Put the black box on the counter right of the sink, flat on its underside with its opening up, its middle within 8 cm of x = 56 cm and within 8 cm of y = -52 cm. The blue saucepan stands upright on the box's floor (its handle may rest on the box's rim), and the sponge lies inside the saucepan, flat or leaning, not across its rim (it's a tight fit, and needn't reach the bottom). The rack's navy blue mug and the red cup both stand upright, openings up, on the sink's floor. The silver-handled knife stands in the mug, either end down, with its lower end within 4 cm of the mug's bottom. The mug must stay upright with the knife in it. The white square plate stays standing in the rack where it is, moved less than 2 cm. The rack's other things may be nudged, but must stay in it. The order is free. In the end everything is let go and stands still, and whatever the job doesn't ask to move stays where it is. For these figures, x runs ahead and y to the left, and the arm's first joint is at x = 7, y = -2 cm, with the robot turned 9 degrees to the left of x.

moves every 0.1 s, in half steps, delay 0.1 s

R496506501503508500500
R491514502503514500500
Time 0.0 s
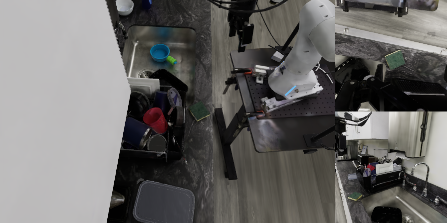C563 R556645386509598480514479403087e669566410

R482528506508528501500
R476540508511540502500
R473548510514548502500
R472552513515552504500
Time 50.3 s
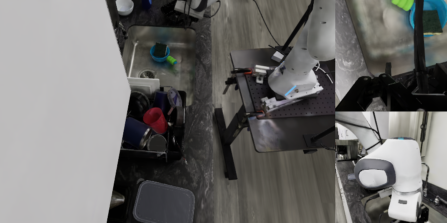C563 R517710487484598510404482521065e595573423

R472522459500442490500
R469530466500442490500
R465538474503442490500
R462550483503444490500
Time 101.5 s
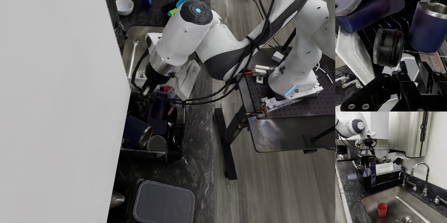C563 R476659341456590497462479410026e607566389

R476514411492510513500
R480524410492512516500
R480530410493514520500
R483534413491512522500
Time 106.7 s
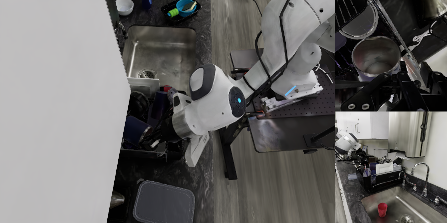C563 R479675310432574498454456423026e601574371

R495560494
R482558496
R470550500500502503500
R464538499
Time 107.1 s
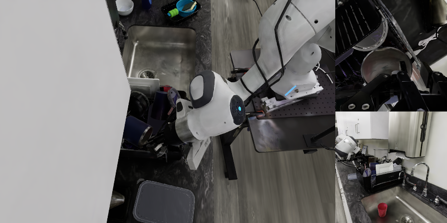C563 R480684311432574500453457423026e600576368

R457528500
R455518496
R455514496
R456512495
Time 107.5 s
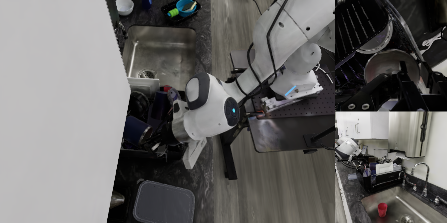C563 R477686312432573501453457423026e598578367

R461512494
R460512497
R460512500
R460514503
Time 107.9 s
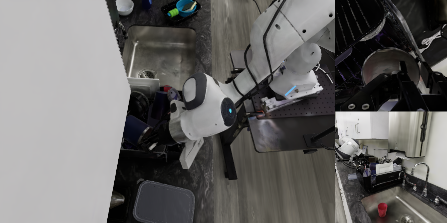C563 R475686313432573501453457423026e597579366

R464512499
R469512496
R474510492
R477510490
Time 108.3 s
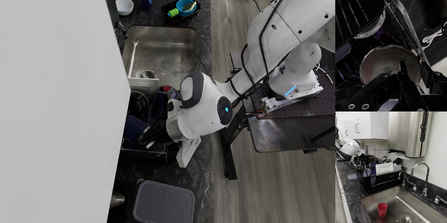C563 R473687314431573501452456424026e596580366

R478510491501496502473
R478510491501496502473
R480510493501496502477
R485508496501498502487
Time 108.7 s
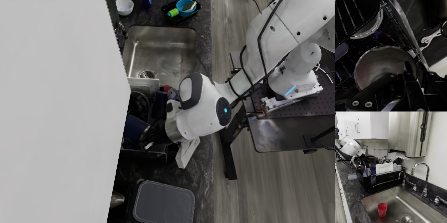C563 R472687313431572500454456423007e595581366

R490506500500500500493
R491506502500500500493
R491506502500500500493
R491506502
R491506502
R491506502
R491506502
R491506502
R491506502
R491506502
R491506502
R491506502
R491506502
R491506502
R491506502
R497496500
R505488496
R518468491
R531448484498500497493
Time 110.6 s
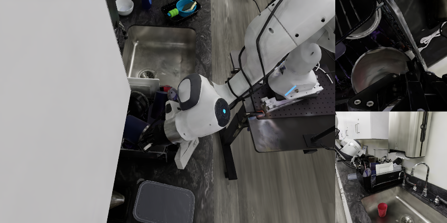C563 R471687312431572500454456423007e595581366

R549426476491506484493
R566406471485510474493
R570392493481514464493
R572384503476514461493
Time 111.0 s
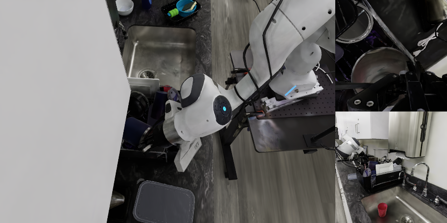C563 R475679307438578497446455429007e597578370

R556384551476512458493
R540386590476512458493
R524388619477510460493
R517392632477508462493
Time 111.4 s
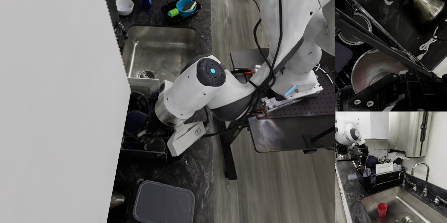C563 R476664315454588488432457440007e600571380

R516394628477508462493
R514392619475508464493
R511392612475506464493
R507394607474506465493
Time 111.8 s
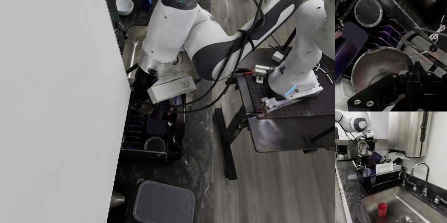C563 R473650337468593479422462450007e603567390

R512412596477506470493
R515432586480506473493
R519448578482506476493
R523462550488504481493
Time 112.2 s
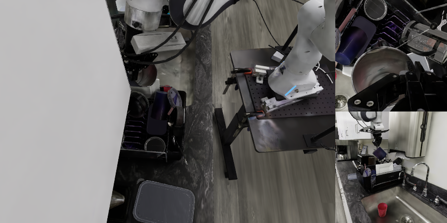C563 R471639355479593470415468458007e603567395

R525474554490506483493
R529484558489508486493
R531490572488510484493
R532490559489506486493
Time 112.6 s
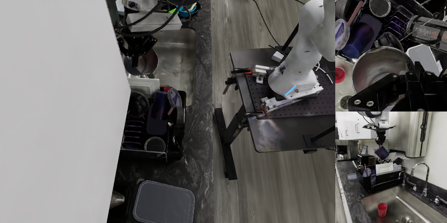C563 R471638365482593466412470464007e602567398

R537498562490508487493
R541506562490508487493
R546514568489510488493
R547512552489508488493
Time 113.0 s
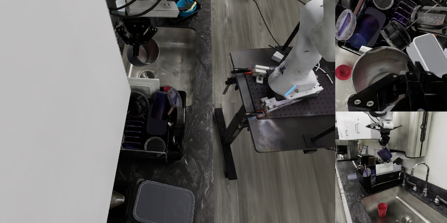C563 R471640375483592464409471469007e602567400

R550520553489510488493
R551526552486512488493
R553532558483514488493
R548524544486510491493
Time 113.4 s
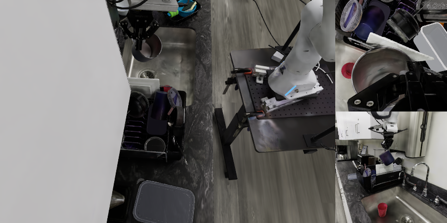C563 R474647387485591460406474477007e602567403

R545530544484512489493
R543536540483514490493
R541546544480516490493
R535538534484512492493
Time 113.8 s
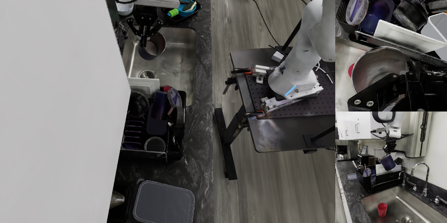C563 R476653395485588456404476484007e601567405

R529546536484514492493
R525550534481516492493
R525558536478518491493
R523546528482514493493
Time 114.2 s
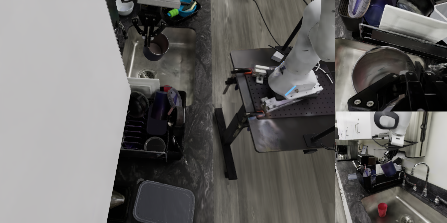C563 R478661403484585450403478493007e599568407

R523550530482514493493
R520550530481516492493
R520556533478518491493
R519544526481514492493
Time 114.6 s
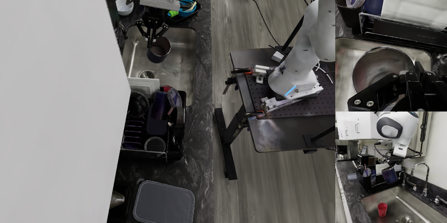C563 R479673411482581445402481503007e595571410

R520548527481514492493
R520550527480514490493
R520554530477516490493
R520540520480512490493
